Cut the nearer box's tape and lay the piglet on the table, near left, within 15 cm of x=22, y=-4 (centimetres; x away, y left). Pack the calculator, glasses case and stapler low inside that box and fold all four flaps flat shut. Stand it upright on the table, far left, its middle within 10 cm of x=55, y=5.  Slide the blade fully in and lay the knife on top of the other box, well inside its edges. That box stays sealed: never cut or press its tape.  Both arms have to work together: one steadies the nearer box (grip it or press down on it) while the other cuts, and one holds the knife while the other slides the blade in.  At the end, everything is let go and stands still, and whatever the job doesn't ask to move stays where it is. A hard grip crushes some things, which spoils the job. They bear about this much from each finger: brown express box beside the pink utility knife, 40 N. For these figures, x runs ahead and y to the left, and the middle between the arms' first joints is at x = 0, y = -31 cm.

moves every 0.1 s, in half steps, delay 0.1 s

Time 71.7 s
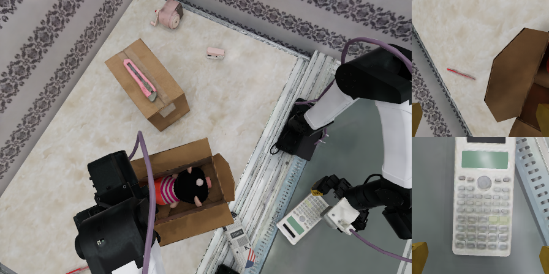C578 R584673233467591474436499577091 L445629234448585491575551542092

L561544517530450484500
L565544516527450483500
L565540516526448482490
L565538516526448482490
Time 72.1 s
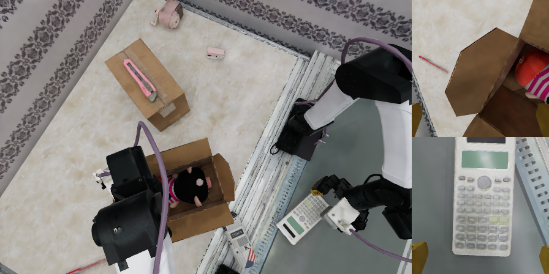C578 R584673233467591474436499577091 L453633237456589494567538564090

L564538514524446481487
L566538513521446480492
L567534515521446480489
L567534515518446479492
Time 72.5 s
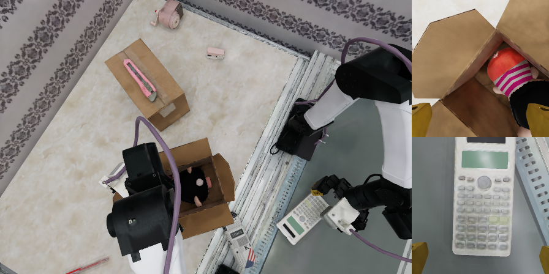C578 R584673233467591474436499577091 L461636240464593498553522582074

L568534514517446477488
L567532516516446478492
L567530516515446476489
L566530517513446477492
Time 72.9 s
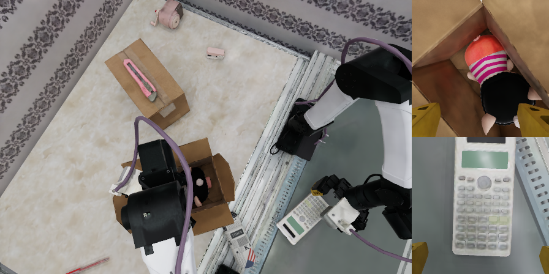C578 R584673233467591474436499577091 L470639244474596502533508594060

L564528518513446477488
L563526521513446477492
L562528524515444476489
L557530526515446476493
